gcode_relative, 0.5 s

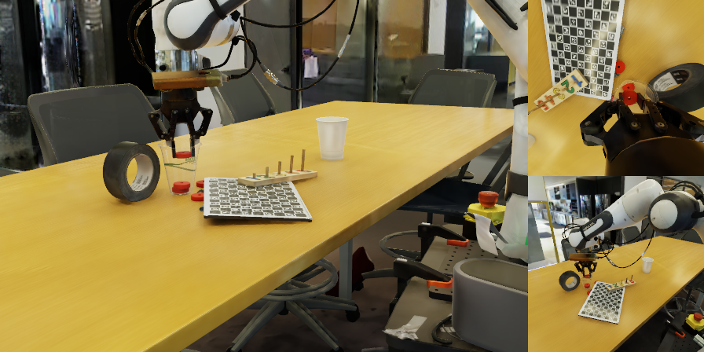R 711 44 93, -3 -1 -100, 77 64 -3, 37. Camera -34 1153 349, 43 -87 -23, -90 -44 -2

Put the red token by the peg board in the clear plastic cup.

G91 G1 X0.0 Y-0.1 Z0.5 A-0.2 B0.0 C0.0 S51.5
